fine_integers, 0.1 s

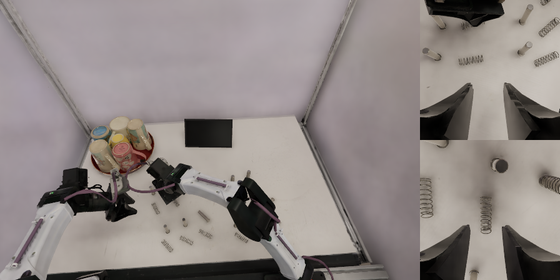R 320 104 57, 40 28 -87, 59 -81 1, 39. L 241 221 149, 27 -79 -55, -94 -35 3, 37. Camera -105 -46 859, 66 -1 -75, -5 -100 -3
31952,10385,5684,-27574,-9012,-7306,3860,24074,22089,14902,19478,-13338,10222,3651

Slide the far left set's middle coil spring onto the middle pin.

31779,10326,5240,-27635,-8962,-7150,3772,24077,22091,14913,19482,-13334,10219,3678
